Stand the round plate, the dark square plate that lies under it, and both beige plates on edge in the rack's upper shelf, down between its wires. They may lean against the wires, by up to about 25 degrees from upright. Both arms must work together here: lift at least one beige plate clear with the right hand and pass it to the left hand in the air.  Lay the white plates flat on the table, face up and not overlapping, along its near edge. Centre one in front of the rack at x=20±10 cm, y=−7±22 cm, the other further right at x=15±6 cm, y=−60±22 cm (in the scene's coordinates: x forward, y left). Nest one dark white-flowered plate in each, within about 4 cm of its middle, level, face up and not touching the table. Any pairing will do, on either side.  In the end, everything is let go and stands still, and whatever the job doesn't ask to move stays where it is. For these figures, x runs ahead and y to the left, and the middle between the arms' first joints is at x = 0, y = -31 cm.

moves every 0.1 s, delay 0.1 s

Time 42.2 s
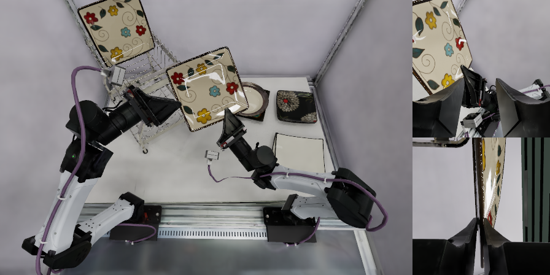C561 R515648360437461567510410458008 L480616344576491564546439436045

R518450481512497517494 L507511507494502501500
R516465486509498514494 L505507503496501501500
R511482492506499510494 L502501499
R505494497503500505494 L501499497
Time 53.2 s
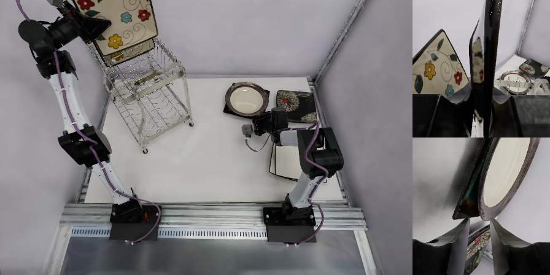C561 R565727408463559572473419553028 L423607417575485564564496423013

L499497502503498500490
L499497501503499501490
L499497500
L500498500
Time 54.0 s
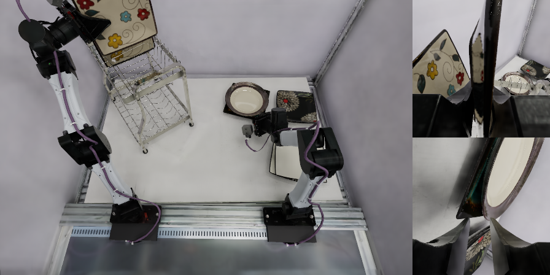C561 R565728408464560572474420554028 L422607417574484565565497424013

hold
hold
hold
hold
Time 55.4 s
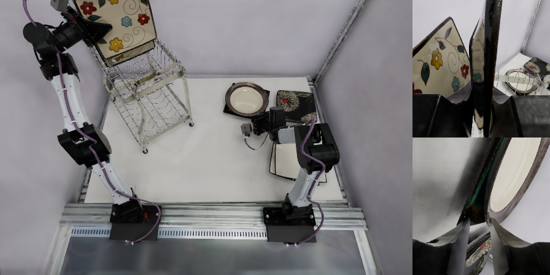C561 R564731412464560571475420555028 L420615421573486567567494426013

R490499517 L508509484
R490500517 L509510484504500503490
R490501517 L509510484505501503490
R490503517 L509511485506501504490
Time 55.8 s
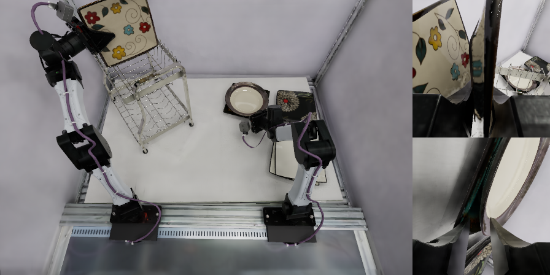C561 R563732415463560571475420554028 L420622420571487569569491428013

R491503516 L510509484506502504490
R491503515 L510506484507502504490
R493502510 L509502485507502504490
R494502507 L509501486507502504490
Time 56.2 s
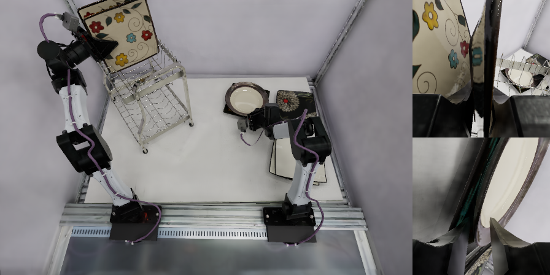C561 R561733420463558572475419553027 L420630420571487570569490428013

R496501503499500499473 L509496486506502504526
R496501503499500499473 L509494487505501504526
R496499503499499500484 L508496488503502503523
R496499503 L509509489497505502500
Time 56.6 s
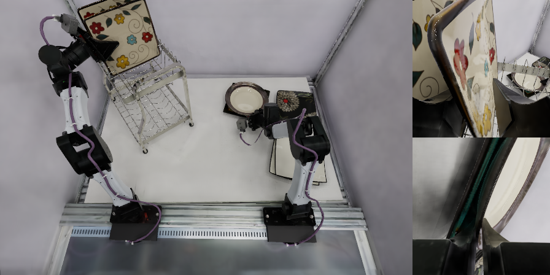C561 R560734420463558572474419552006 L420625419568482571572498431037

R497500502 L510518491494507502500
R498500502 L510522492492507502500
R498501500 L510522492491508502500
R499499500 L506521490491508502500
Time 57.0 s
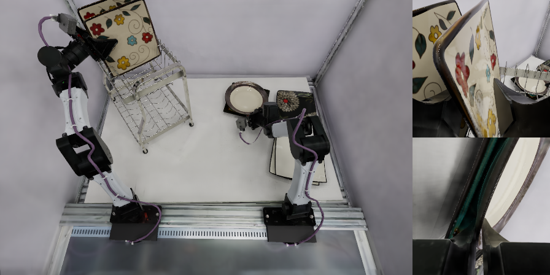C561 R560733421464559572474419553006 L420624418567480572573501432038

R499497499 L501520487492508502500
R499487498502500501496 L491520480493507501500
R499476497504500502496 L482517472494506501500
R495464490508500503496 L477512466496505501500
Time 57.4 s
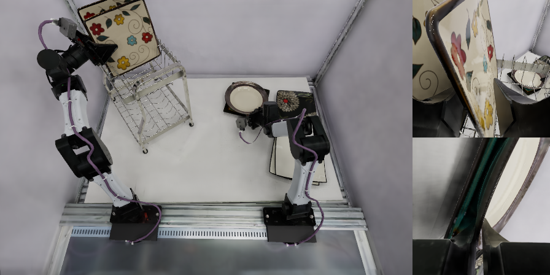C561 R560733421464559572474419553006 L417629415568483571572497430038

R491451484512501504496 L477507463498505502500
R490448484514501504496 L485503467499506503500
R486437487519500504496 L494501471498506502505
R482429489524500504496 L500503475496506500505
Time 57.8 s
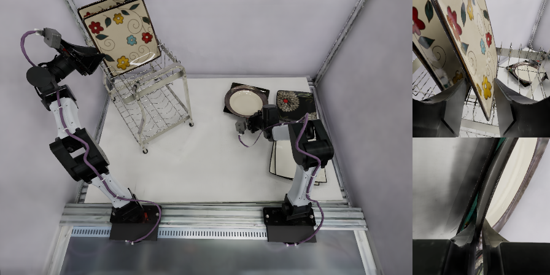C561 R558732413464561570477421557006 L409628405570483570571499429039

R479421487529499504496 L501505477494505498500
R481424497529499504496 L500507484494504498500
R487425511529499504496 L499507490494502499500
R494426523529500505496 L499508496495502499500
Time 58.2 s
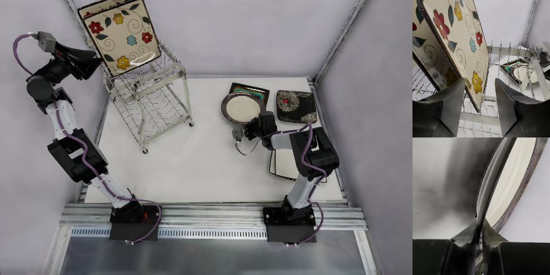C561 R553730403463562569475422557006 L410627400572483568569499427042

R499427526529501505496 L499509499494501499500
R498427525529501505496 L498509500495501499500
R498427525529500505496 L497509501494501498500
R497429525528500505496 L497507501496501499500
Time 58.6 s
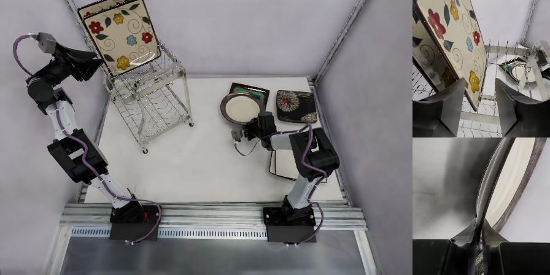C561 R554729403464561571475421556006 L410628399572484567568499427042

R496434524527499505496 L497506501496500498500
R489435511527499505496 L505501497496501497500
R484438499526499505496 L513496492495501496500
R481441487525500505496 L522490486495502496500
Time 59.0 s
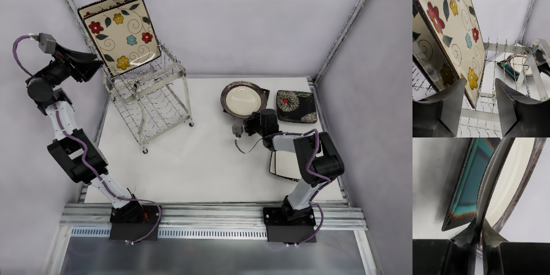C561 R553716405464549579478413543006 L410630399572486568568493427042

R481451491521499504496 L521486486497502497500
R480450491521500506496 L527482486498502498500
R482448490521501507496 L532485488497502497500
R483445483522503507496 L537488489494502494500
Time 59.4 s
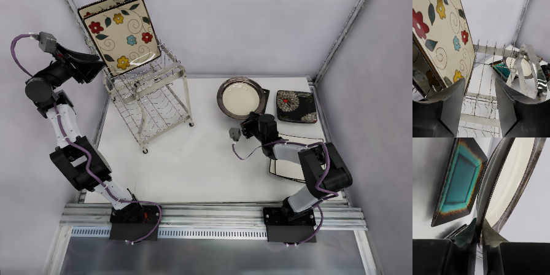C561 R548709398461540583477409533006 L417625393573487567566488426042

R486450489520502507496 L528489493496501495500
R485447489521502509496 L526488494497499495500
R486446489521503510496 L525490496495498494500
R486445482521503510496 L531491495494498493500
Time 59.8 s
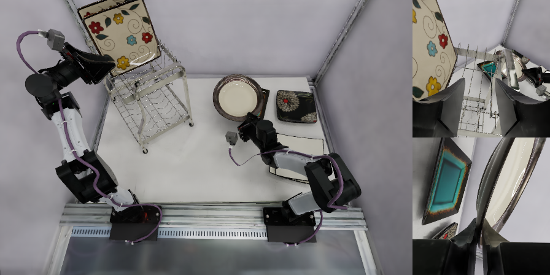C561 R544701392460532586478406524006 L426622388575488565563483424042

R487451487518502510496 L524492497496498494500
R487448487518502511496 L524492495496497495500
R488446486518503511496 L525495496494496495500
R487445481518503512496 L532495494492497494500
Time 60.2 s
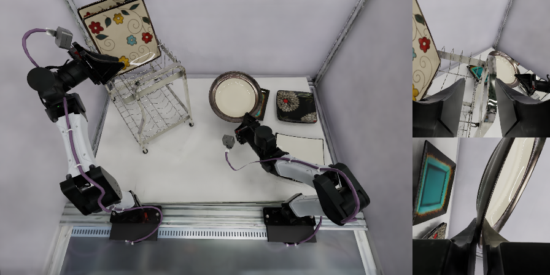C561 R539692386458522588480403515006 L435618384575488565562477425042

R489453485516502511496 L525496496495497496500
R489453486515503511496 L524494493495496497500
R490454486513504511496 L524493493495495498500
R487451481513503511496 L532491489494496498500
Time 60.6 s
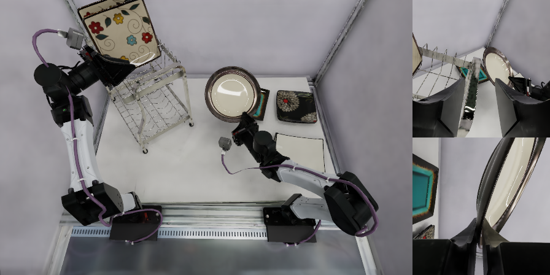C561 R534682379457511589485401505006 L445618380574490566560466428042

R490455486512502510496 L524489490497497500500
R490452487511502510496 L524487487498496500500
R489450488510503510496 L524489486496495500500
R485445484510503510496 L532490483494496500500
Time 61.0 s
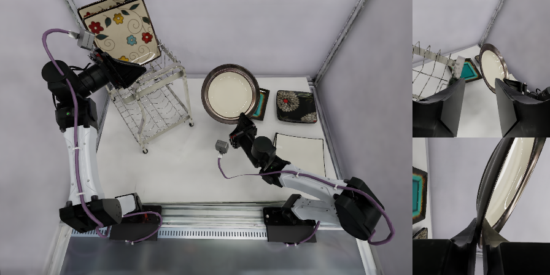C561 R531675374455504589489401499006 L453616376574492567560460430042

R485449487510501510496 L524490486497497501500
R487446487510501510496 L520489485497496502500
R489446487509503510496 L520492484496495501500
R486443483508503510496 L528491481494496501500
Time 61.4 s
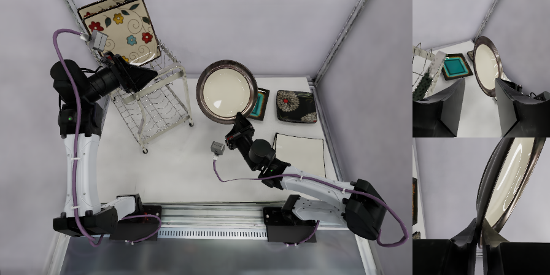C561 R527665368455498589493400494006 L463614369573498568560454435042

R487451486507501509496 L521491484497497501500
R488451485507501509496 L517490484498495502500
R490454486506502508496 L515491485498495502500
R488455484505502507496 L520491482497496502500
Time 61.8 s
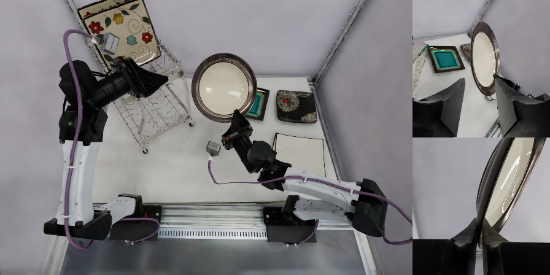C561 R523654362455491589498401490006 L471614363573503569560448439042

R486458485505500506496 L516489484499497502500
R488462487504500506496 L510489488500496501500
R490468490503500505496 L507490492500496501500
R491473492502500504496 L507490492501497500500
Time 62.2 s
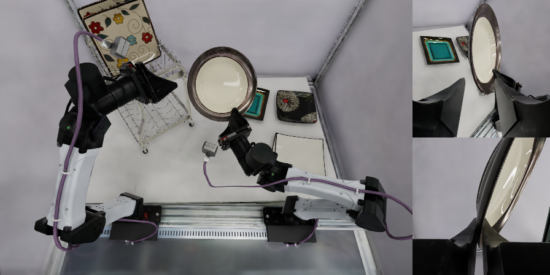C561 R520645357455487588502401487006 L477614357572509569562446442042

R490475493502499504496 L507488493502498500500
R490478494502499503496 L506487495502498499500
R489480494502499503496 L505486496502498499500
R489480494503499503496 L506485496503499498500
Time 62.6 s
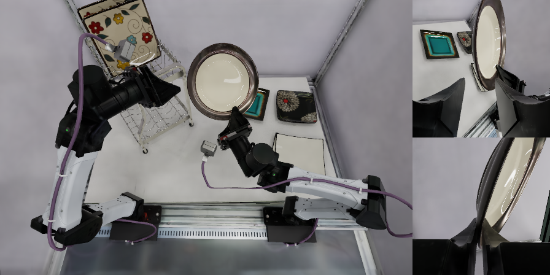C561 R520641355456486589504401486006 L478614355571512569563445445042

R488481494503498503496 L507486497503499498500
R488481495503498503496 L507487498503499498500
R488483496502498503496 L506487498503500498500
R488484497502498503496 L504485500504500498500
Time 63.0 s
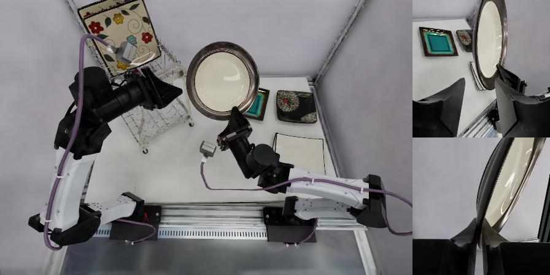C561 R520639354456485589504401485006 L480614353571513570563445446042

R488487498502498502496 L504485501504500498500
R488490499502498502496 L504485501505500498500
R488491500502497501496 L505486502505501498500
R487491499502497501496 L505486502505501498500
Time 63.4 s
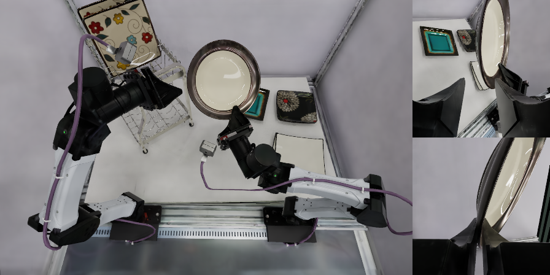C561 R520637354457484589505401485006 L480614353570513570564444447042

R488492499501497501496 L504487502505501498500
R489495499501497501496 L503488501504501498500
R493498499 L501491501504500499500
R497498500 L500493501503500499500
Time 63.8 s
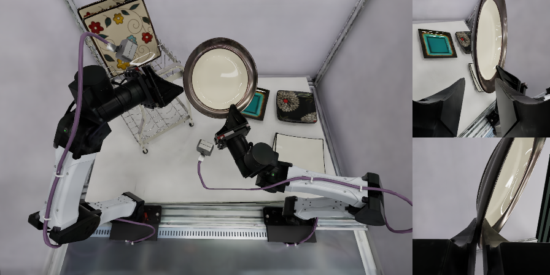C561 R517636354455484588505401485006 L481611353571511570563445445042

R499498500 L500496501
R500497500
R501498500
hold
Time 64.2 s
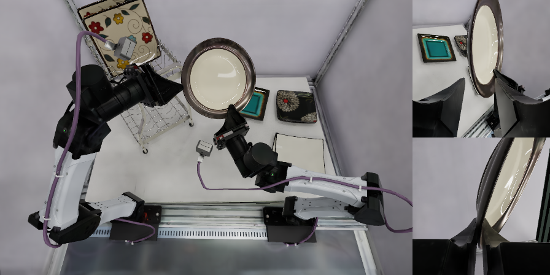C561 R516636353454483587506401484006 L481610353571509570562445444042

hold
hold
hold
hold
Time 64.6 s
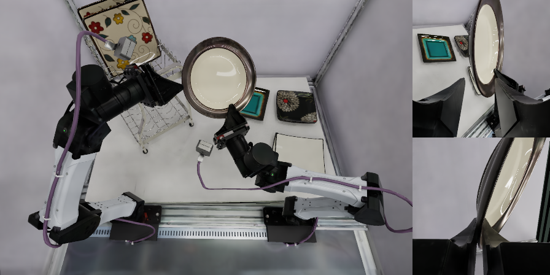C561 R517635353455483587507402484006 L481610353571509570562445444042

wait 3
L502502503
L503503506501500501500
L509504514502500501500
L513504522504501501500
L521505529503501501500
L527507532
